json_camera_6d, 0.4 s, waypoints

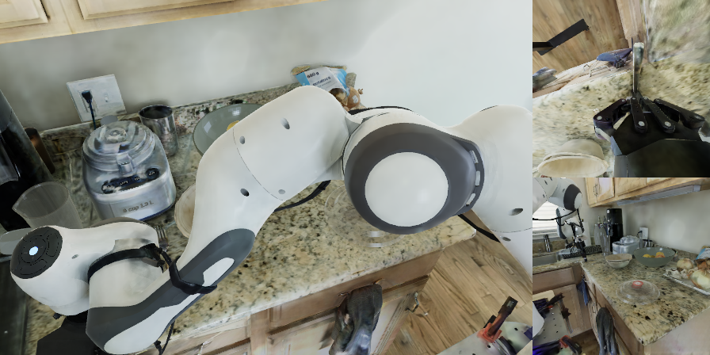R -290 292 743, 0 58 81, -100 2 -2, 8. Camera 741, 0 -72 -69
{"arm": {"position": [-0.290, 0.292, 0.743], "rotation": [0.026, 0.811, -0.584, -1.000, 0.020, -0.017], "gripper": 0.008}}

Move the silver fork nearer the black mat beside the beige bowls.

{"arm": {"position": [-0.279, 0.209, 0.667], "rotation": [-0.022, 0.809, -0.588, -1.000, -0.014, 0.019], "gripper": 0.000}}
